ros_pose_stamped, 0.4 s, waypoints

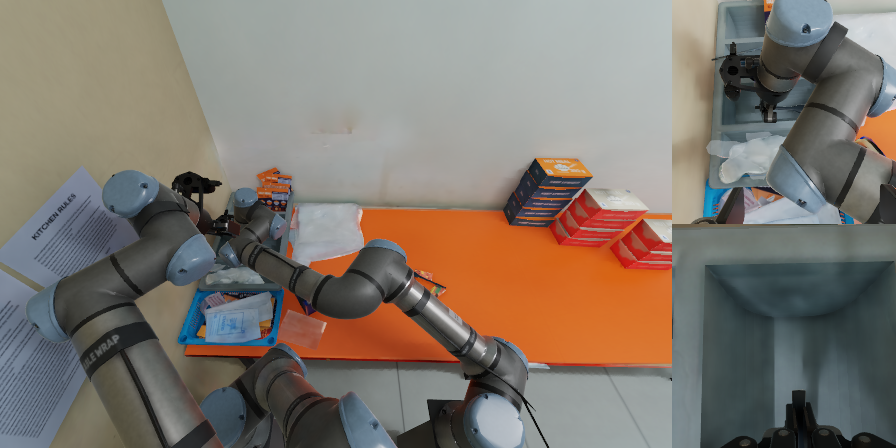R 576 429 51, 0 25 -97, 100 2 0, 8. L 374 361 409, 46 -3 -89, -2 -100 2, 88. Camera -80 46 975, 66 1 -75, 2 -100 0
right_pose: {position: {x: 0.5758, y: 0.4291, z: 0.0514}, orientation: {x: -0.694, y: -0.709, z: -0.089, w: 0.088}}
right_gripper: {position: 0.0078}
left_pose: {position: {x: 0.3739, y: 0.3613, z: 0.4086}, orientation: {x: 0.972, y: -0.009, z: 0.235, w: 0.013}}
left_gripper: {position: 0.0876}

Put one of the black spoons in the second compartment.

right_pose: {position: {x: 0.5757, y: 0.4264, z: 0.0554}, orientation: {x: -0.695, y: -0.709, z: -0.088, w: 0.086}}
right_gripper: {position: 0.0228}
